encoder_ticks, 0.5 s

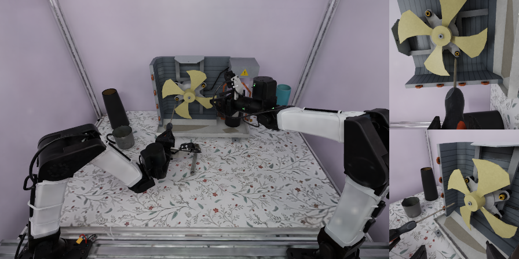R joints 26 101 74 18 -26 -3, 452 -98 293, 61 77 -15, 78 -62 0, 60. L joints -53 120 51 71 -51 98, 386 95 162, 100 -5 3, 4 11 -99, 29. Camera -176 -38 661, 77 4 -64, 4 -100 -1
2340,3200,2886,2250,1758,2008,60,1443,3412,2625,2856,1469,3158,29

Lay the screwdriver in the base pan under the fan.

2338,3213,2886,2242,1755,2008,60,1460,3418,2642,2834,1494,3164,0
